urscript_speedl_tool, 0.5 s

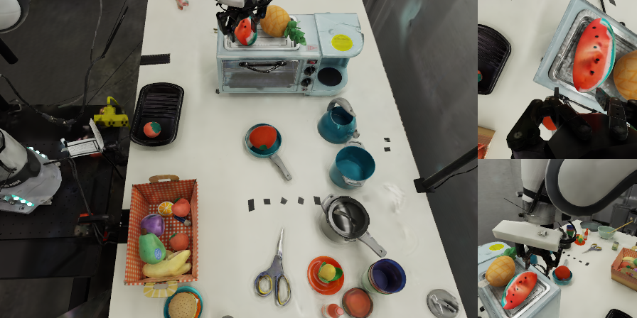R 13 662 740, 4 100 8, 88 -8 47, 66. Camera 919, 0 89 45, 100 0 0

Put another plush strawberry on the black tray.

speedl(in_tool([-0.176, -0.215, 0.016, -0.12, 0.10, -0.56]), a=5)
rq_move(64)
